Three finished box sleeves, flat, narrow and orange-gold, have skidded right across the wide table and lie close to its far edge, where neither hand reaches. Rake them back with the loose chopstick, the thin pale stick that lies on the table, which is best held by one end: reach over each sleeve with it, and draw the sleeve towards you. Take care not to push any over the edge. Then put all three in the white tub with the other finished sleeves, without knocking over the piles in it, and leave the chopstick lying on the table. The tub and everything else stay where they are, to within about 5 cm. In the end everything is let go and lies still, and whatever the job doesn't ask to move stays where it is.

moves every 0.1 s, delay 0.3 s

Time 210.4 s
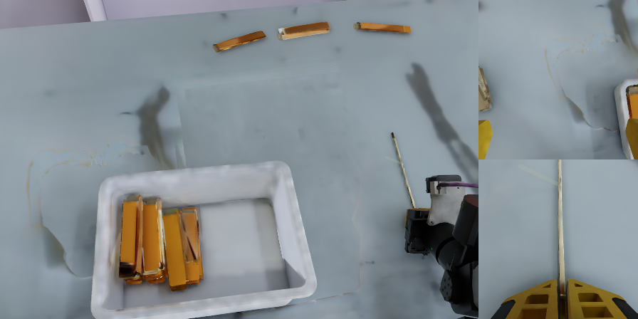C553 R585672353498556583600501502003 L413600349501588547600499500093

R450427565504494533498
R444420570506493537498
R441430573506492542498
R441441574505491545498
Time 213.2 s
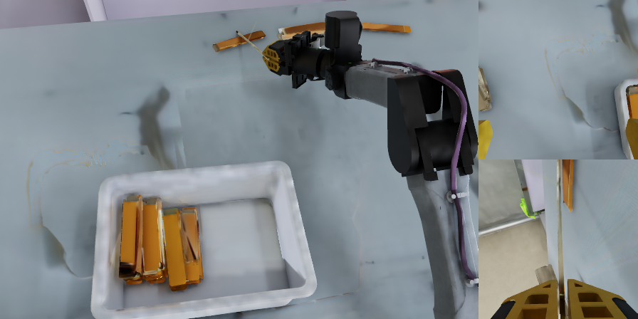C553 R518656441422530555512593465003 L413600349501588547600499500093

R493497502506497502498
R495496501504498502498
R497494500503499502498
R498494500
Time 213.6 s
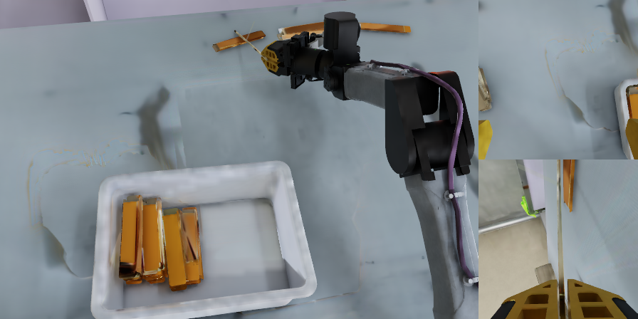C553 R517657441421529554512594468003 L413600349501588547600499500093

R499494501
R500493501
R502493502
R502494502
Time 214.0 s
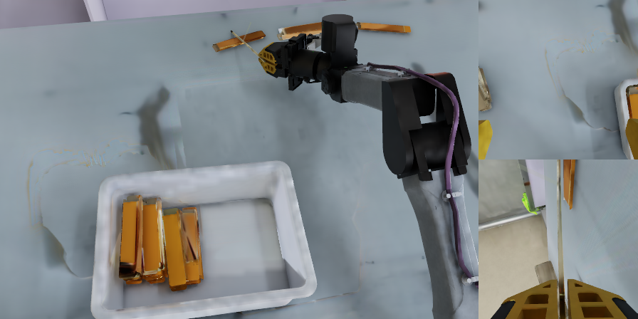C553 R515658441420527553512594469003 L413600349501588547600499500093

R502494502
R502495502
R502496501
R502497501
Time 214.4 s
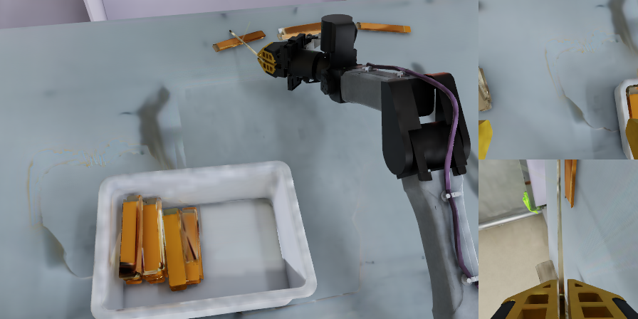C553 R515657441419526553511595469003 L413600349501588547600499500093

R502498501
R502498501
R502498501
R502498501
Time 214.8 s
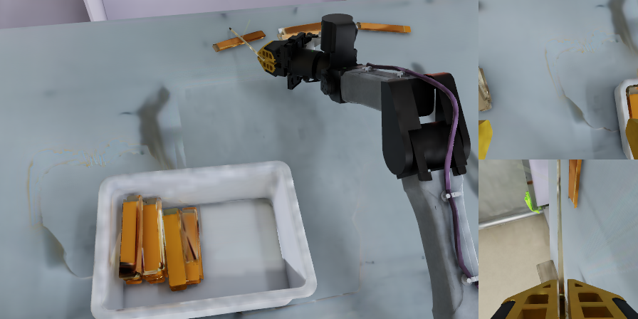C553 R515657441419526553511595470003 L413600349501588547600499500093

R502498500
R502498500
R501498500
R500496501
R500495501
R500495501
R501502500498500499498
R501508499494500497498
R500510501493500497498
R499510504493500496498
R500509502495500496498
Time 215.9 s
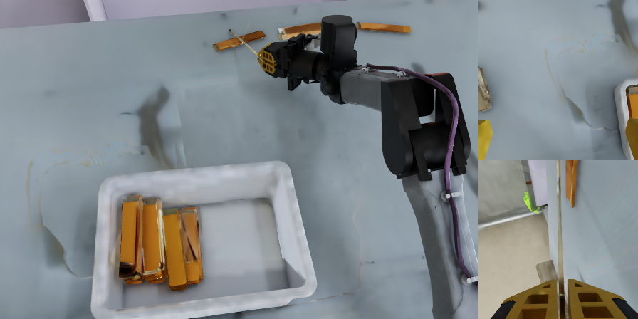C553 R515658441419527553511594469003 L413600349501588547600499500093

R502512498497500496498
R507519484495500496498
R511520472493500496498
R516512459492500496498
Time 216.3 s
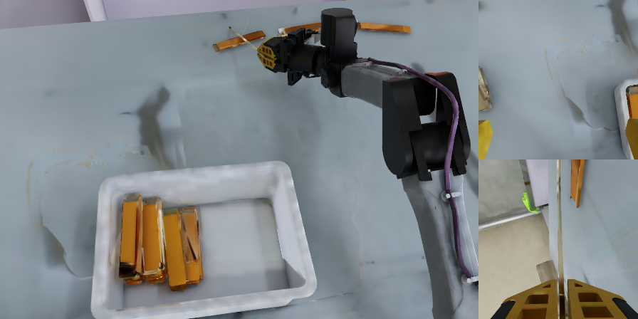C553 R515655442420528552512594468003 L413600349501588547600499500093

R519509449486500496498
R523512444484500495498
R524514442483500496498
R523517440483500496498
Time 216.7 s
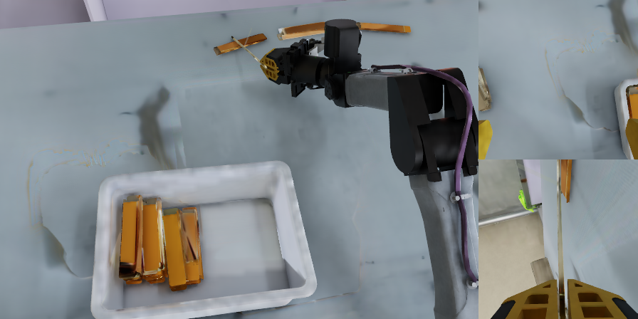C553 R518657432420531552515594468003 L413600349501588547600499500093

R523519438482500496498
R522520436482499496498
R522521435481499496498
R522521433481499497498
